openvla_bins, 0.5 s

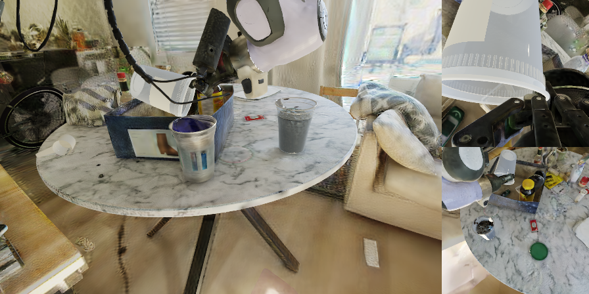R -76 -172 619, -72 11 69, 23 -89 39, 7. Camera 286, -6 -89 -46

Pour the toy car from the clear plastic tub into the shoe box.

167 84 113 134 150 58 0
